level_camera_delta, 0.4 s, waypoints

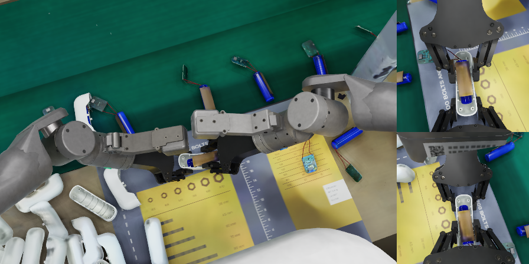R 18 842 223, -64 77 -5, -7 0 100, 25. L -24 872 220, 73 68 5, 7 0 -100, 29. Camera 889, 0 95 31, 100 0 0

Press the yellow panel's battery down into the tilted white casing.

R500495500500500500496 L500500500500500500471
